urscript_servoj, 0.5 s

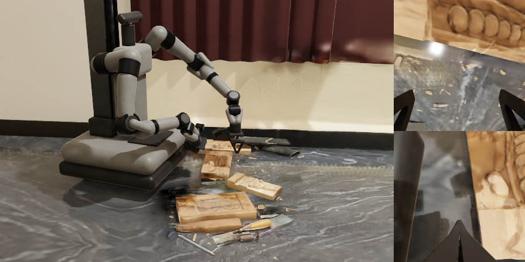R joints -10 27 -62 -112 -20 43 -49, 268 117 108, -14 55 -83, 99 14 -7, 0. L joints -42 42 -61 -76 -53 -31 -53, 434 226 113, 3 2 -100, -46 89 0, 89. Camera 952 -1632 905, -34 88 -34, 93 36 0
servoj([-0.1760, 0.4781, -1.0832, -1.9496, -0.3520, 0.7474, -0.8517]) # right
rq_move(255) # right
servoj([-0.7336, 0.7314, -1.0673, -1.3261, -0.9201, -0.5475, -0.9241]) # left
rq_move(3) # left

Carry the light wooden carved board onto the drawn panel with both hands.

servoj([-0.0787, 0.3049, -1.1254, -1.7243, -0.4687, 0.6716, -0.7371]) # right
servoj([-0.6679, 0.6037, -0.9789, -1.0477, -1.3629, -0.8028, -0.5857]) # left
